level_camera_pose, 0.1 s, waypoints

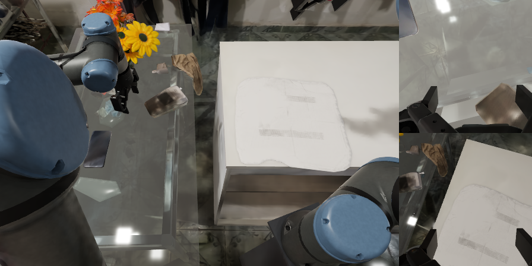R 224 280 453, -14 89 44, 95 -1 31, 88. L -253 659 528, 0 100 1, 24 -1 97, 87. Camera 749, -1 85 52, 100 1 0
R556570363486589544595499531088 L437665382500600501524499597087

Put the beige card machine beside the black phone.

L445665388500600500496500600087
